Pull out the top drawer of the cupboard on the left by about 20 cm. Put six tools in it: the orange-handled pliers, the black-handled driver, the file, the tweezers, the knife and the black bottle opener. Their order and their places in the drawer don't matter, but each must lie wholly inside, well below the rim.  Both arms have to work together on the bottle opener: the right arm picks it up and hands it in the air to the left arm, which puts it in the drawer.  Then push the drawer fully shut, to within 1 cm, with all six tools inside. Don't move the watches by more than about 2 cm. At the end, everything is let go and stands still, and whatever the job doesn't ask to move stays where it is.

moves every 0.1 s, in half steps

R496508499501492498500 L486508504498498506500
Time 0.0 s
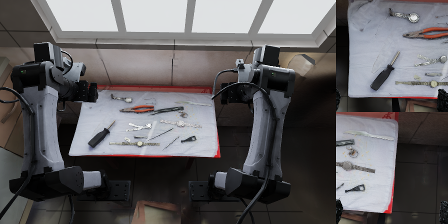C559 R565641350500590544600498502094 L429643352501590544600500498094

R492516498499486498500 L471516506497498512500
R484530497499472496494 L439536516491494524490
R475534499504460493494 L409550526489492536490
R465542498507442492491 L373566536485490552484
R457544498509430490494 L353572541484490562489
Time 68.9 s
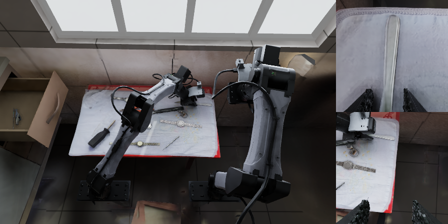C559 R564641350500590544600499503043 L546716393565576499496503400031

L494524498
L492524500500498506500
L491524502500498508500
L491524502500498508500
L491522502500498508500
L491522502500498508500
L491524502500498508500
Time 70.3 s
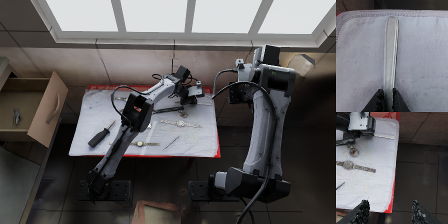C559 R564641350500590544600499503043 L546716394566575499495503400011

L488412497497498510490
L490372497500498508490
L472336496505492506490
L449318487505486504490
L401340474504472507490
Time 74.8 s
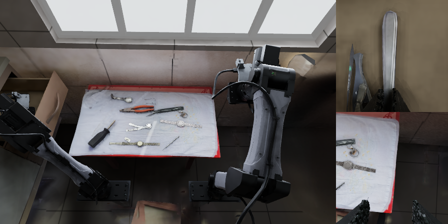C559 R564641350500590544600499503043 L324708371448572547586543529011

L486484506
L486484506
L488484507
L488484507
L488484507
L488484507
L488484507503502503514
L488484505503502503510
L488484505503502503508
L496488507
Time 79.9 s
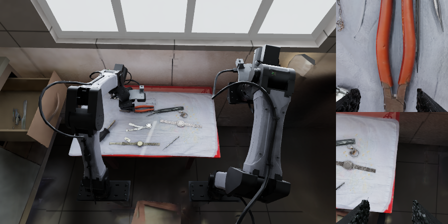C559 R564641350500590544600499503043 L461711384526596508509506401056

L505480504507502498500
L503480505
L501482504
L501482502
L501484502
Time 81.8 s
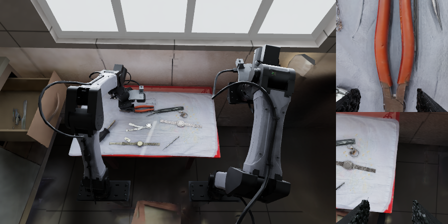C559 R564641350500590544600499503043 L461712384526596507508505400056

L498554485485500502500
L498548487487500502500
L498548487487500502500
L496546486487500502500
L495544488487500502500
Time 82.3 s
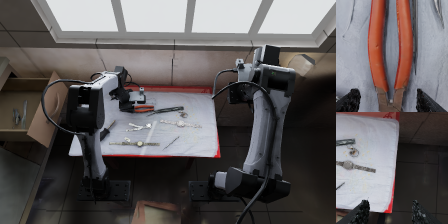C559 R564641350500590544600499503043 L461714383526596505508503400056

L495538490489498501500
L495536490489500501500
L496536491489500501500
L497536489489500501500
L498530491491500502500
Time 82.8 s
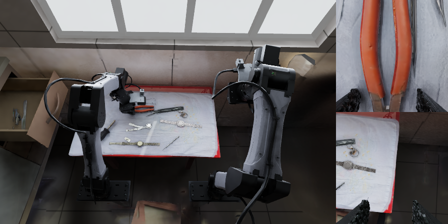C559 R564641350500590544600499503043 L461717382526597502508500400056

L497516495
L497516495
L497516495496498501460
L497516495496500501460
L496516491493500502464
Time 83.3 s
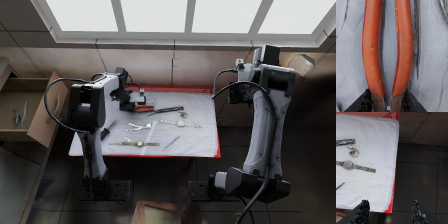C559 R564641350500590544600499503043 L461717383526596503508501400032

L497516489493500502469
L496514491493500502469
L496514491493500502469
L496480491493500502490
L496444491493500502490
L496404491493498502490
L495364494
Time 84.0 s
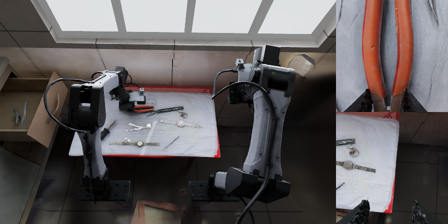C559 R564641350500590544600499503043 L461715381526597499508497400032

L475328499503486503490
L453304490509474505490
L415312476512452508490
L380324467516434511490
L362356464516424515490
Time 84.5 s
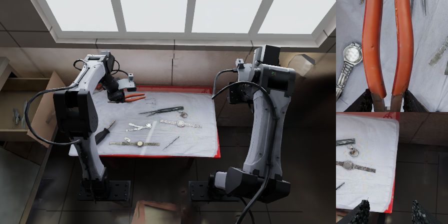C559 R564641350500590544600499503043 L449690382523597506529499404032

L359386463516420515490
L366410461516418517490
L368420460516418517490
L368418466520418518490
L365412471524418519490
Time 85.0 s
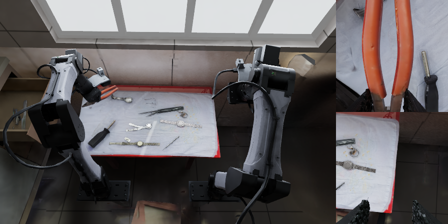C559 R564641350500590544600499503043 L422681375509598516571505429032

L362408473525416522490
L362406473527416522490
L360404474526416524490
L357396477530416527490
L344388484530416532490
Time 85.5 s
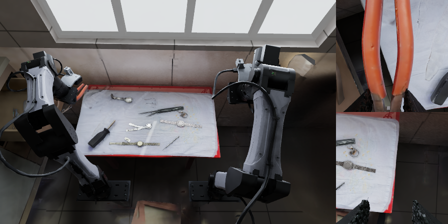C559 R564641350500590544600499503043 L396675368492598519595513472032

L335386488530418534490
L321400494525426534490
L313426498518432532490
L312452504512446531490
L312460508508458531490
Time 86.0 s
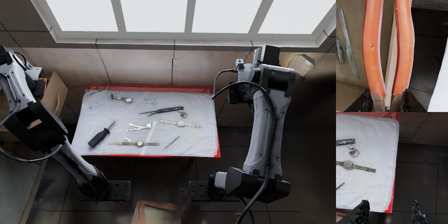C559 R564641350500590544600499503043 L363668368473594519596525512032

L328478513506468531490
L340494514506474531490
L378536511503482524490
L403566511505486520490
L420584518507490519490
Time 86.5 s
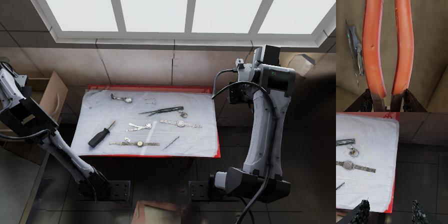C559 R564641350500590544600499503043 L341686369470595511594527523032

L424594526509492519490
L424582532511494520490
L426564533513494520490
L431526530516494523490
L438500528516496523490
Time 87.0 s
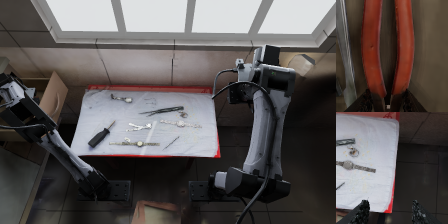C559 R564641350500590544600499503043 L335708371471595510593526524032

L453490518511496520490
L463484514508496517490
L468484509506496514490
L469484508506496514490
L469484508506496514490
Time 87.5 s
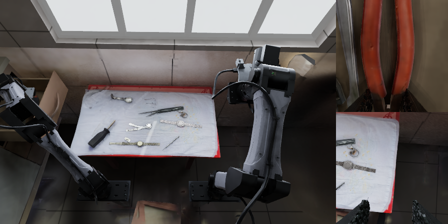C559 R564641350500590544600499503043 L334709372469594512593528525032

L469484508506496514490
L472484504504496514490
L476484503503496511490
L481484501502498509490
L488486499502498507490
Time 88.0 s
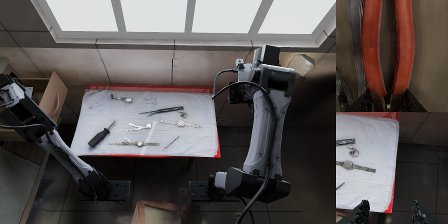C559 R564641350500590544600499503043 L331708373465593513591531526032

L492486500
L496488501
L500488500
L502488501
L502488501
L502488501
L502488501
L502490501
L502490501
L502490501
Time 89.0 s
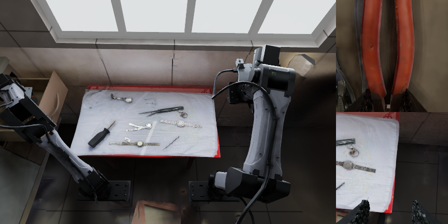C559 R564641350500590544600499503043 L330708373463592513591532527032

L502490501
L502490501
L502490501
L502490501
L502490501
L502490501500500500514
L502492501500500500511
L502492501500500500509
hold
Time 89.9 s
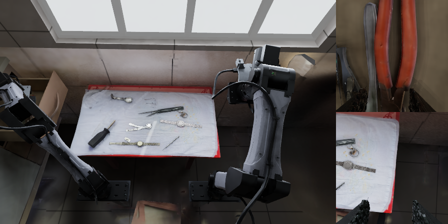C559 R564641350500590544600499503043 L330705373462591514590534527042

L504514499
L504516499
L506500495
L510486495
L515448492498502499500
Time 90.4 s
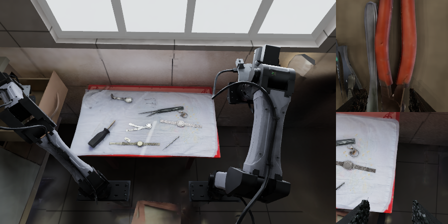C559 R564641350500590544600499503043 L330704373462592514590533527042

L522412490499502504500
L527366485502502507500
L531328486505502512500
L546318486505504510500
L563334483502506507500
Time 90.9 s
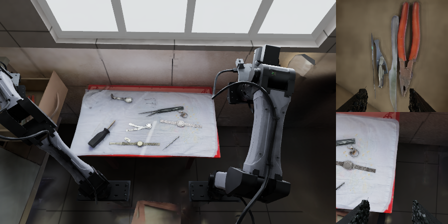C559 R564641350500590544600499503043 L333677371456588518588538528042

L601384475499510498500
L630428469495512488500
L658474467493516481500
L667502471495518480500
L670532472498526479500
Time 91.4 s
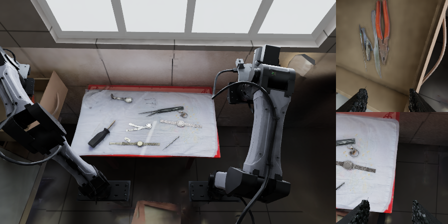C559 R564641350500590544600499503043 L360662365461590520592536518042

L665542477502532478500
L651552481507542481504
L644558485511552482500
L637574486511566484507
L635580485513574485505
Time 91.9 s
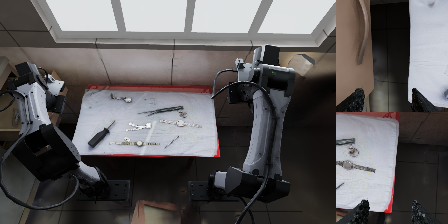C559 R564641350500590544600499503043 L388672355476594525596526495047

L635584487513580485506
L637584488513582485500
L630588490515578485505
L624594488513574485500
L597594497512560487500
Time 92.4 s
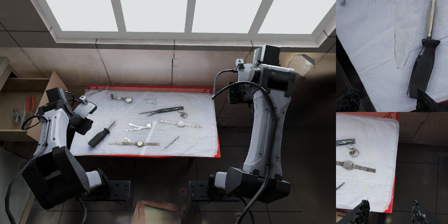C559 R564641350500590544600499503043 L415692346499595532585518450056

L571590506512546489500
L544570515513530491500
L528552519512518493500
L519532520510512493500
L518522518507510492500
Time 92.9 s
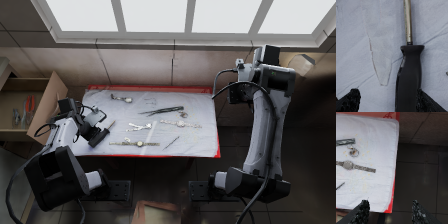C559 R564641350500590544600499503043 L420702346503593536578520441056

L520520510503510490500
L522520504501508490500
L523522500499508489500
L523522498497508489500
L520520497496506491500
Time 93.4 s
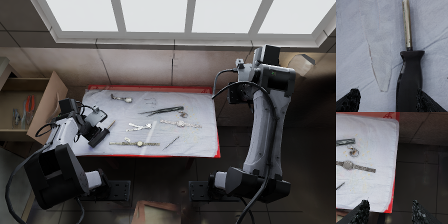C559 R564641350500590544600499503043 L421703347506593537577519439056

L513510499498504493500
L508504500
hold
hold
hold
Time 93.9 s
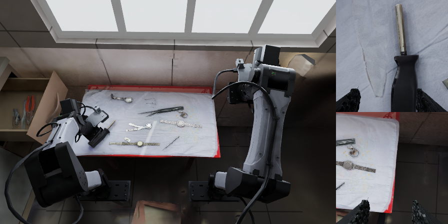C559 R564641350500590544600499503043 L423704347509593537576517438056

hold
L490514485496500501500
L479528471492500500500
L485542466484500497500
L491548472479498494500
L504546480479502492500
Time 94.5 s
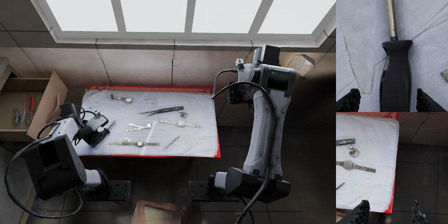C559 R564641350500590544600499503043 L422711343512595528576509436056

L505542483481502493500
L505524491488502497500
L503512497492502498500
hold
hold
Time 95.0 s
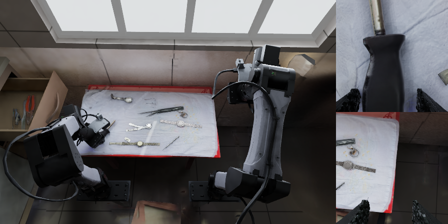C559 R564641350500590544600499503043 L423716341515597521576502435056

hold
L498496501
L498496501
L498496501
L497496503
L497496503
L497496503
L498496501
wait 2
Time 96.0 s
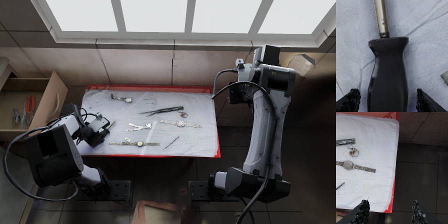C559 R564641350500590544600499503043 L423716342515597522576503435056

hold
hold
hold
hold
hold
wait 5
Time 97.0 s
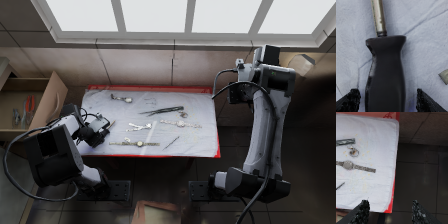C559 R564641350500590544600499503043 L423716341515597521576502435056

L498500501500500500460
L498500501500500500460
L498500499500500500464
L500502500500500500472
L500502500500500500472
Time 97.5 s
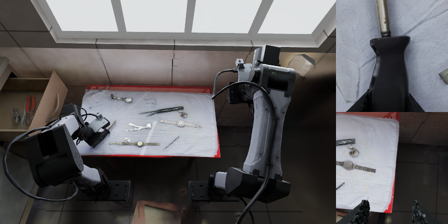C559 R564641350500590544600499503043 L423715341515597521576502435029

L500502500500500500472
L500486500
L500468500
L498430501
L497394503
L485360508505492504490
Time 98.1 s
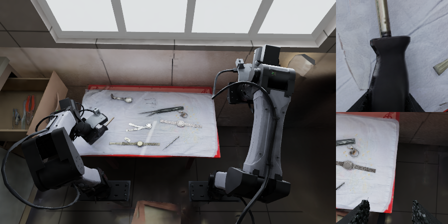C559 R564641350500590544600499503043 L421705343514597522576503435029

L476346505503486505490
L450358508501472504490
L425374514498460506490
L398400522500446508490
L386422534500440508490
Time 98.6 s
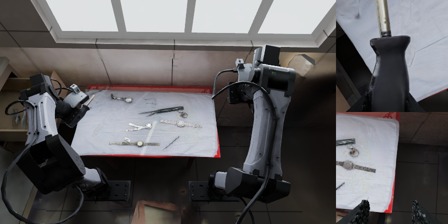C559 R564641350500590544600499503043 L407677352503595530585514450029

L376436539502436509490
L370432546505434512490
L361434549506436514490
L357436548508438517490
L347456539506444516490
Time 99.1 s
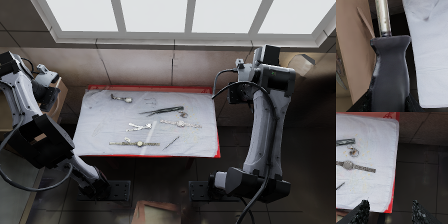C559 R564641350500590544600499503043 L380664363484594531596522483029

L341470531505450518490
L334488521503458520490
L331500516500464521490
L348528514499472516490
L365552515499476512490
